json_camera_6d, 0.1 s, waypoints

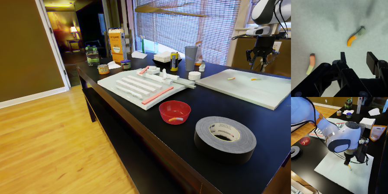R 613 -159 772, 6 89 45, 65 31 -69, 40. Camera 337, -6 -89 -46
{"arm": {"position": [0.613, -0.159, 0.772], "rotation": [0.758, -0.332, 0.562, 0.650, 0.310, -0.694], "gripper": 0.040}}

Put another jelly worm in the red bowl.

{"arm": {"position": [0.614, -0.142, 0.786], "rotation": [0.817, -0.302, 0.491, 0.574, 0.341, -0.745], "gripper": 0.040}}
